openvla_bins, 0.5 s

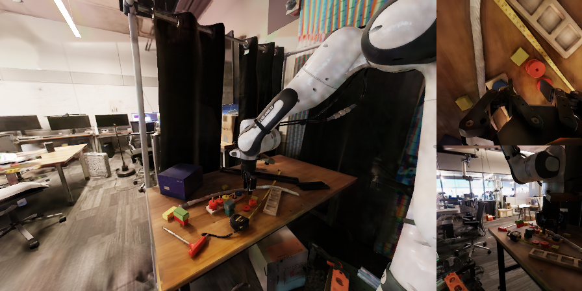R 146 218 720, 4 97 23, 16 23 -96, 50. Camera 457, -3 -97 -24

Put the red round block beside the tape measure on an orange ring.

135 142 124 130 156 134 154
